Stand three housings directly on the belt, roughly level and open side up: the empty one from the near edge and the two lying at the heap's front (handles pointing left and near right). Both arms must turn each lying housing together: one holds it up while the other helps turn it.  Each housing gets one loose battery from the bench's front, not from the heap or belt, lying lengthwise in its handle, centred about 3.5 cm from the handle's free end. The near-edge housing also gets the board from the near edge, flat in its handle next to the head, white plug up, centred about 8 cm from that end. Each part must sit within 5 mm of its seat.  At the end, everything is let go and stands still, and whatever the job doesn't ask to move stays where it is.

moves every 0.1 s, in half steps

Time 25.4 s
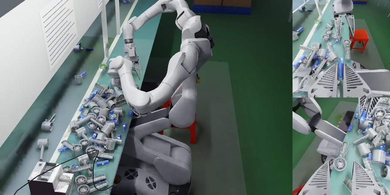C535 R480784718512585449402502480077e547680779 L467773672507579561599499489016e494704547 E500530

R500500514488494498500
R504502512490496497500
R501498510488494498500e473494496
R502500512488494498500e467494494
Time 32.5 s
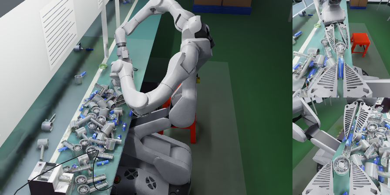C535 R471784705516576437403500476056e529680774 L469777684507575566599500489016e492709551 E500530

L500510516502500500500
L498516512
L500518514502498502500
L500514512
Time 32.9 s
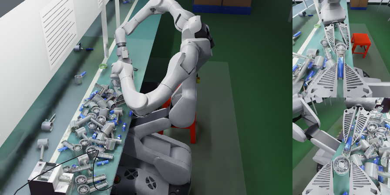C535 R471784705516576437403500476056e529680774 L468780686507574567599500490016e492711552 E500530

L503508508e498498500
L501508504e498494498
L494508501
L496512501
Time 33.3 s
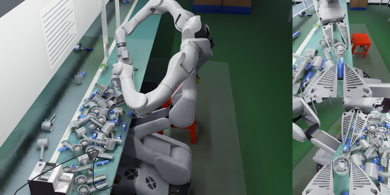C535 R471784705516576437403500476056e529680774 L469781687507574567599500489016e492711553 E500530

L496510499
L496508499
L496508499
L496508499
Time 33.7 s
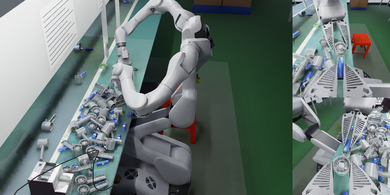C535 R471784705516576437403500476056e529680774 L469782687507574567599501490016e492711553 E500530

L498506498
L498504498
L498504498
hold
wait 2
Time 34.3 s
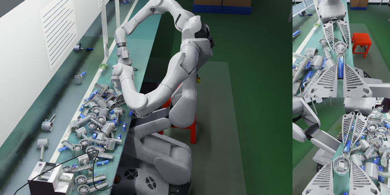C535 R471784705516576437403500476056e529680774 L469783687506574567599501490016e492711553 E500530

hold
hold
L497500496
L495500493
L497500494
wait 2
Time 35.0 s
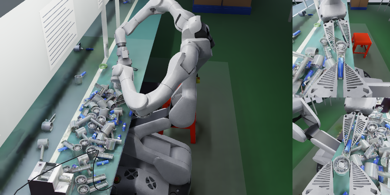C535 R471784705516576437403500476056e529680774 L468783686506574567599501490016e492711552 E500530

hold
L500500498502500498514
L500500498502500498513
L500500498500500500509
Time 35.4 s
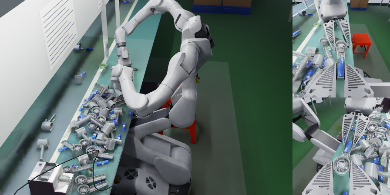C535 R471784705516576437403500476056e529680774 L468783686507573568599500490026e492711552 E500530

hold
hold
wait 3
L498496498
L497490496
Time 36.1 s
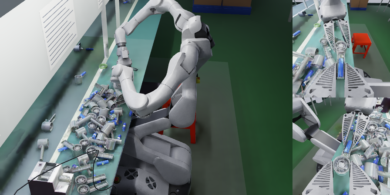C535 R471784705516576437403500476056e529680774 L468782686506573568599501490027e493710551 E500530

L498478488
L504468483
R492492501500504500490 L500470468
R482484502500506500490 L498476458498498498500
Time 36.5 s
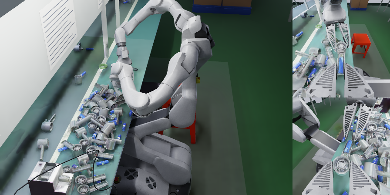C535 R470784705515576436403501477056e530679774 L467777681506574568600501490027e494707548 E500530

R461468507500514498490 L495490450
R445458513502518498490 L497502446496498499500
R451464513502516500490 L500506458
R451462511502516500490 L501506464498498498500
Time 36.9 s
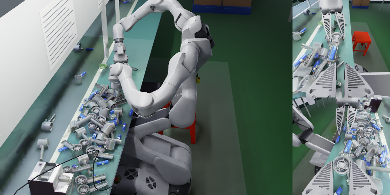C535 R462777707509576435401502488056e529677774 L465777672505575566600501492027e498703543 E500530

R443456514502518498490 L501506462
R437452515502520498490 L501508460498498498500
R457468510502514500490 L502506471
R455470510502516500490 L503506463498498498500
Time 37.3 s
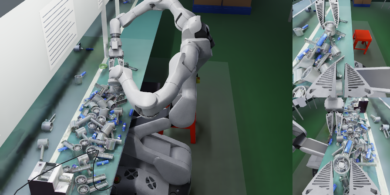C535 R453770709504576435400503498056e528674773 L464778665503576565600501494027e502700539 E500530

R441464512502522498490 L501508447
R453474510502516500490 L501508460
R453482512504516499490 L498510456498498498500
R437482515504524497490 L494510444496496501500
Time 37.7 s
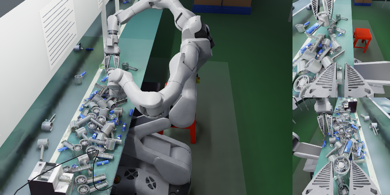C535 R444765711497577436401505510056e527672772 L463779657503577564600500495027e507696535 E500530

R424484516504530497490 L493512430496496499500e543482476
R424494518504532497490 L497514430496496499500e543482478
R426500518504534497490 L501526429494496497500
R428504518503534496490 L501522429496496497500
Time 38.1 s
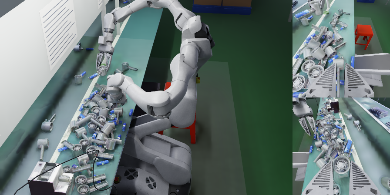C535 R427763715483578440406506535056e523670770 L461781641500579561600500499027e515690530 E500530

R430504518503532496490 L493512436496496499500
R430504518503532496490 L498512440
R430510518503532496490 L497508450498498498500
R434516517503532496490 L498508456498496498500
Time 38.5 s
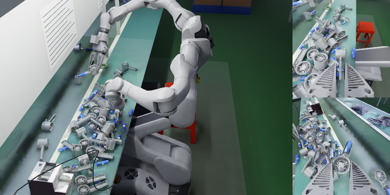C535 R413764718472580446417508555056e518671766 L457782630498581559600502501027e520685528 E500530

R440530516503532496490 L499506466
R443538514503532496490e476528485 L522530467497498492500
R449550513503532496490e476536485 L519526473497500494500
R458562516503534494490 L515520480
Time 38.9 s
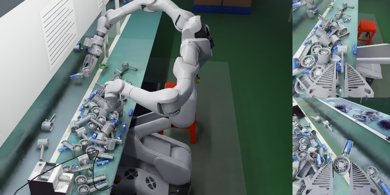C535 R400770721462581455432508573056e512675763 L457783624498582558600501503027e524685528 E500530

R458564516503532494490 L513514490
R455560512503532494490 L510510497
R457558512503530494490 L504502499e508526497
R465552509503524496490 L502500502e510534497
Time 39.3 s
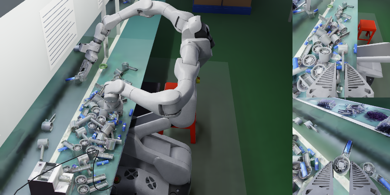C535 R392779723456583465448509585056e507681759 L456783623497582558600502502027e525687527 E500530

R480534505502514498490 L516514502
R484528504502512498490 L512510502
R481524507502514498490 Le508534497
R484524504502512498490 Le510544497
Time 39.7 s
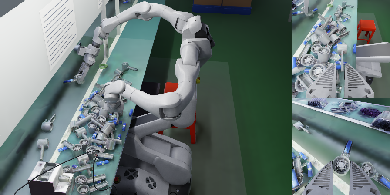C535 R387785724454583470457509590056e504685755 L457783623498582558600501502027e526691527 E500530

R488520504502510498490 L510508501
R488516504502508498490
R490514501500508498490 L496498497e508536499
R492514501500506498490 L496498499e508542501
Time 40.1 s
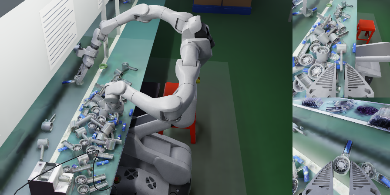C535 R384788725453584473463509593056e502687752 L458784624499582558600500502027e527695527 E500530

R496510503 L503502504
R494508501502504498490
R494508499500506498490 L497498496
R494510499500506500490
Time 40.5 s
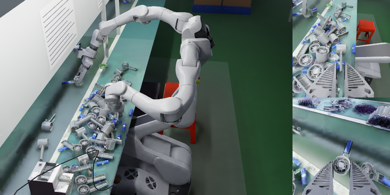C535 R383789725453584475466509594056e501689750 L458784624499581558600500502027e527698527 E500530

R496508503 Le504522501
Le502520502
hold
hold
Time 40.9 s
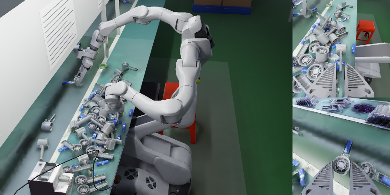C535 R383790726452585476467508594056e501689750 L459784624499581558600500502027e528700527 E500530

hold
hold
hold
hold
hold
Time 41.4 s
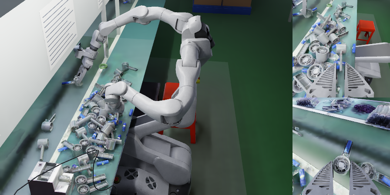C535 R383790725452585476467508594056e501689750 L459784624499582558600500502027e528700527 E500530

hold
R500504500 L500506502
R500508500 L501510504
R502516500 L499524510
R502522500 L496532515
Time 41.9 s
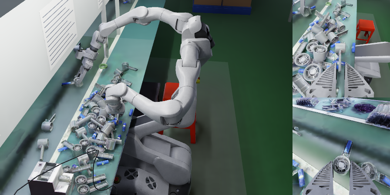C535 R383791725452584476467509594056e501690750 L460787624500582558600499502027e527702527 E500530

R502528500 L493538519
R502532500 L493542521
R502526500 L491536521
R502520502 L491530521
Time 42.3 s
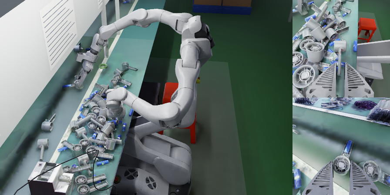C535 R383797725452584475468509594056e500694749 L460797628500582557600499502027e525708529 E500530

R500512502 L492522517500498502495
R502510502 L492516513500498502495
R502506502500498500517 L495510507
R503504504500500500517 L495506505
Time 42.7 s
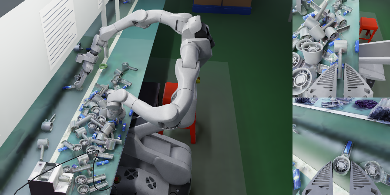C535 R383798725452584475467510594064e500695748 L459800630499582557600499503021e524710530 E500530

R501502506502500500513 L494504503500500502485
R501502506 L494502501500500502484
R501502504 L494500501500500502493
R503502504 L496500501500500502495
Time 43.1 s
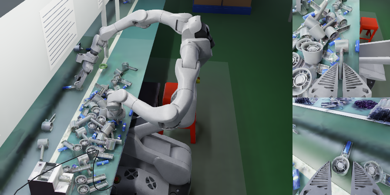C535 R382798725452584475467509594071e500695748 L459801630499582557600499503011e524711530 E500530

R503502504 L496500501500500502495
R503502504 L496500501500500500495
R503496504
R504490503
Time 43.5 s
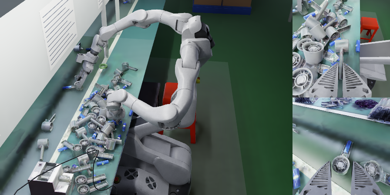C535 R383798725452584475467509594071e501694749 L458801630498582557600500503011e524711530 E500530

R507472507 L502494502
R509458509 L502488502
R517440506494504503500 L502472500
R522430499491506505500 L502460500
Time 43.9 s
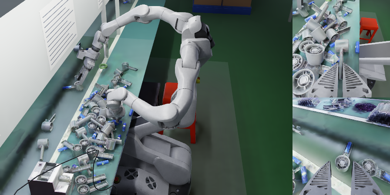C535 R387790725452584474468510594071e505688755 L458797630498582557600500503011e524709530 E500530

R529420488481512511500 L502446500
R531412476474516516500e585490579 L502436500502498500490
R539422473468518516507e599512577 L500424500502490500490
R547444475466520517507 L504420499499486496490
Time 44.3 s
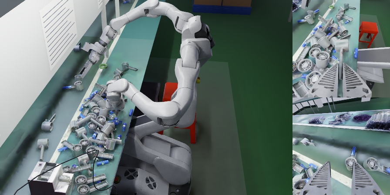C535 R393775719441573465475524594075e519686768 L458783631495581558600500507011e525705528 E500530

R543468476470518514500 L504424501499482496490
R533476477473516512500 L498424502502480498490
R530482480477514511500 L501430504502480498490
R519490489485510506500 L503458504502488498490
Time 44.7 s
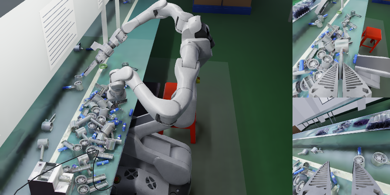C535 R400770714432561460481538591077e534691775 L457769631489581558598499519011e526703528 E500530

R524494487483510506500 L495454507502484500490
R532492480477514509500 L491438511502478498490
R534496481479514509500 L492438513502480500490e482474500
R537492479475516509500 L481448523504476499490e479432497
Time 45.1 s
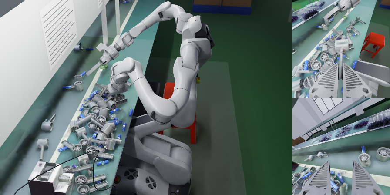C535 R405767709425551458485549586077e543695777 L457759634483580558595497531011e522703529 E500530

R545486472470518514500 L465456525502468500490
R550488469466520515500 L450468537502462500490e449432511
R550488467466520515500 L440472546502456500490e434440521
R552488465466520515500 L431472558502452502490e423450529
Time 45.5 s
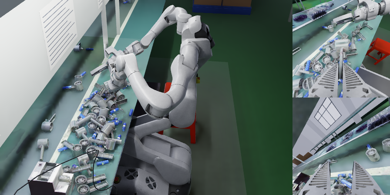C535 R414763702415532459489566575077e553700778 L452758641476579556589495545011e516694530 E500530

R552488465466518515500 L422472563502448502490e414462536
R551488463468518514500 L421474561502448500490e413470542
R553488461468518514500 L425476559502450500490e413478546
R555486458466518515500 L434478549502456500490e423480545
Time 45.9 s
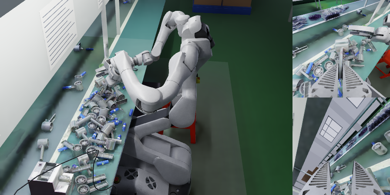C535 R423758696407512466489580559077e553708776 L443757651463579549575494566011e505691536 E500530

R553488459466518515500 L445476544502466502490e439484541
R551486459467516512500 L461474540504480503490
R545486462469514512500 L476482531504488501490
R531496474479510507500 L491494521502492500490
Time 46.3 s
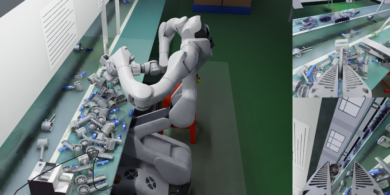C535 R430753690404496474485589544077e548719772 L436755656456578544564494576011e497690541 E500530

R517506476480510505500e509574460 L494496515502494498490e485472510
R507498475479512509500e532592451 L496498513e489462506
R519520475480510503500 L485480508503496504490
R515532480486508498500 L489486506
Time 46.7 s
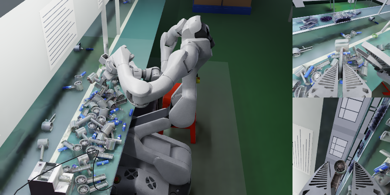C535 R432751685402487483482593532077e551736762 L435755659455578543562492578011e494686543 E500530

R504514483488506502500e525554458 L496496503
R500512486490506501500e523546463 Le498468500
R504516483492504501500 Le498460500
R502512488494502501500 L488480500
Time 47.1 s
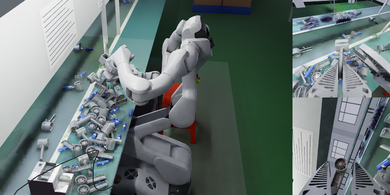C535 R432752682402483487480594527077e554744756 L434754659454578543562493578011e494683543 E500530

R497508492494504501500
R493506495494504501500e526532468 L504506499
R493504495494504501500e534532469 L504508499e498470502
R507524491 Le500470500
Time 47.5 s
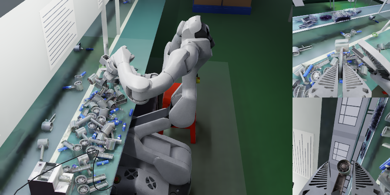C535 R430752681402481490479595524077e557748751 L435755659455578543562493578011e494681543 E500530

R505516495 L490484499
hold
L504506499
L504506499
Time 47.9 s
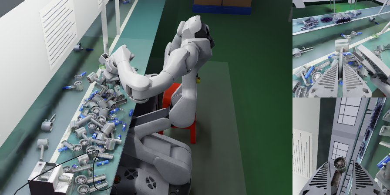C535 R431753681402482490480595523077e558749751 L434754659454578543562493578011e495679543 E500530

hold
hold
hold
hold
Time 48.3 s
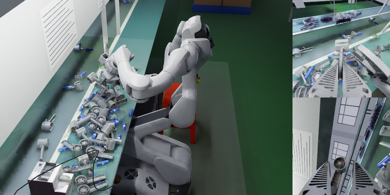C535 R431753681402482490480595524077e558749751 L434754659454578543562493578011e495679542 E500530

hold
R496498497502500500500
R491498495504500499500
R483492490508500499500
R476490487510500497500e502510488 Le498482502
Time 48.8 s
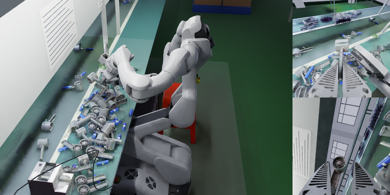C535 R428752680402484489481594527077e556749750 L435755659455578543562492578011e495678542 E500530

R468484484510502499500e505516479 Le498476502
R474506475511500494500 L492488501
R470504476506500497500
R467492480502500500500e499518474
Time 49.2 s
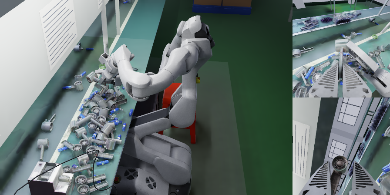C535 R423752677402486489483593533077e555751747 L434754659454577543562493578011e495676543 E500530

R472494484e508520471 L504506499
R485510480 Le499478504
R492508485 Le499476504
R493502493 L492486501
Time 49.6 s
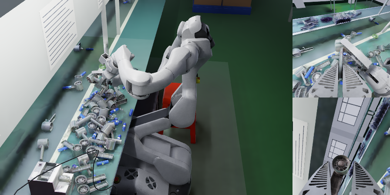C535 R418751674401487489484593533077e555754742 L434754659454578543562493578011e495674543 E500530

R496498497500500500467e509506491
R496498499500500500467e509506493 L504506497
R503504496500498500484 L504506497
R502502498500498500487
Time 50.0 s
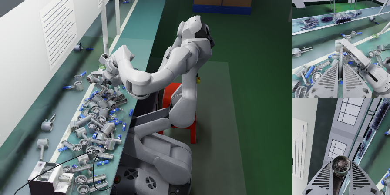C535 R418751674402487489484593533058e556755741 L434754659454578543562493578011e495673543 E500530

R500500498500500500487
R500500498500500500487
hold
hold
R498500500504498499490 L499500504504498497490
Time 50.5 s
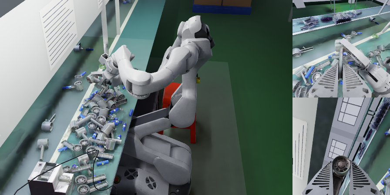C535 R417751674402487489484593534058e556754742 L434754659454578543561492579011e495673542 E500530

R496500503508498497490 L499502506508498497490
R492502503517494492490 L495506509517494492490
R488504504525490489490 L494510513525490489490
R485502506533488488490e490458558 L490512517530488486490
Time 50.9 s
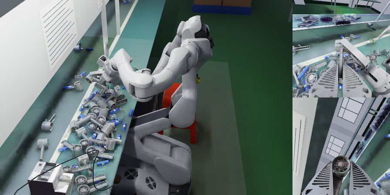C535 R415751675402494484487589544058e554749749 L433755661456574551557479579011e498675540 E500530

R483502506536488485490e486452558 L489512520534488483490
R482504504538486485490 L489512520536486483490
R480500505540484484490 L489510520538486483490
R481502507540484484490 L487510522538486483490
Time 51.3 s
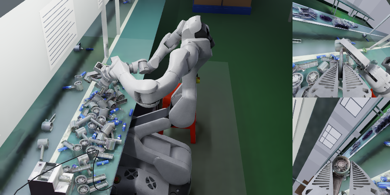C535 R412752676403508476491578562058e551740759 L431757665459566563548456576011e502680536 E500530

R481502507538486485490 L487510522538486485490
R481502507538486485490 L487508522536486485490
R481502507538486485490 L487508522536486483490
R481500509538486485490 L487506522538486483490
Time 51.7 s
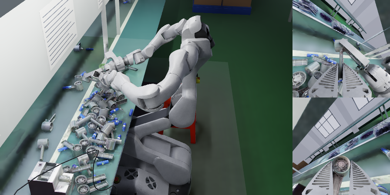C535 R408753678408526472493560580058e545729766 L429758670459552575536434566011e504685535 E500530

R481500509538486485490 L485506522538486483490
R481500509538488485490e452466502 L485504522538486483490
R481500509538488485490e447470495 L483502524538486483490
R481504507538486485490 L485506522536486483490
